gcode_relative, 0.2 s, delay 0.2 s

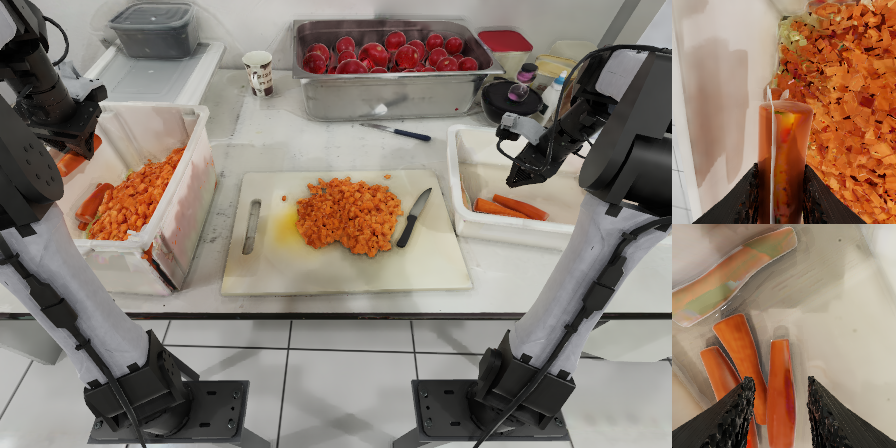R 404 -376 84, 16 21 -96, 75 -66 -1, 36. L 366 429 181, 12 21 -97, -2 -98 -21, 26. Camera -82 -2 562, 61 -1 -79, -1 -100 1

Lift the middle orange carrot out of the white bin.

T1 G91 G1 X0.0 Y0.0 Z0.0 A0.0 B0.0 C0.0 S35.0
T2 G91 G1 X-0.2 Y0.2 Z-0.3 A0.1 B0.1 C0.0 S0.0
